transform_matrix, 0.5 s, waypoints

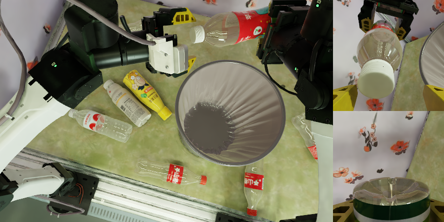R 473 -135 388, 81 24 -54, -52 -16 -84, 52. L 379 15 399, 51 -83 -21, -69 -25 -68, 66. Camera 135 0 773, 24 6 -97, 26 -97 1
right matrix: 0.282 -0.515 0.809 0.473 -0.959 -0.155 0.235 -0.135 0.005 -0.843 -0.538 0.388; gripper: 0.052
left matrix: -0.511 -0.690 0.512 0.379 -0.491 -0.254 -0.833 0.015 0.705 -0.677 -0.209 0.399; gripper: 0.066

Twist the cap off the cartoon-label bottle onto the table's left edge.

right gripper: 0.037
left matrix: -0.545 -0.657 0.521 0.379 -0.476 -0.269 -0.837 0.012 0.690 -0.704 -0.166 0.417
